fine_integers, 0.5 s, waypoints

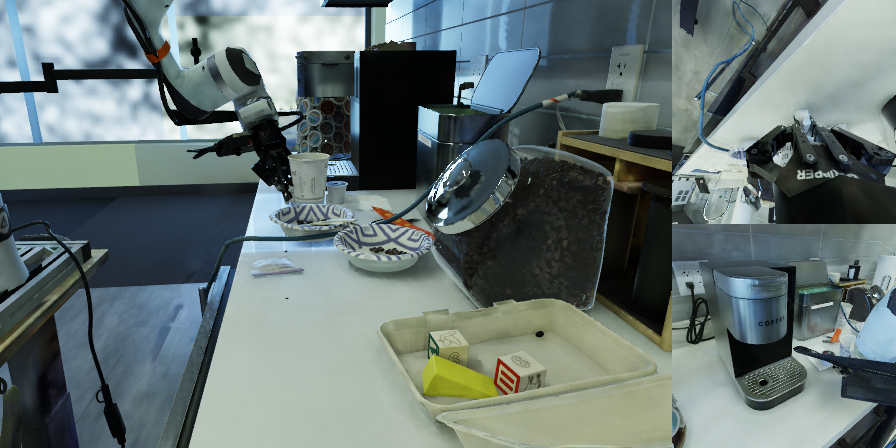R 541 230 24, 36 -37 -86, 71 70 0, 21. Camera 563 -816 286, 7 95 -30, 100 -8 -1
54122,23016,2409,10188,24209,-2820,2072

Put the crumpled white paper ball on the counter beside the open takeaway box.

53606,23058,3485,10362,24226,-2893,10
